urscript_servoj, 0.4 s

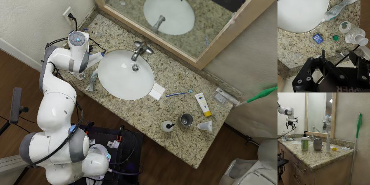R joints 7 6 4 -119 19 133 -47, 586 147 189, 11 26 -96, -70 70 11, 70. Camera 211 -250 1241, 19 3 -98, 14 -99 0
servoj([0.1138, 0.1032, 0.0642, -2.0802, 0.3269, 2.3243, -0.8274])
rq_move(55)

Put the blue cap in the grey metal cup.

servoj([0.0765, 0.2553, 0.0715, -1.9728, 0.3398, 2.3259, -1.1866])
rq_move(72)
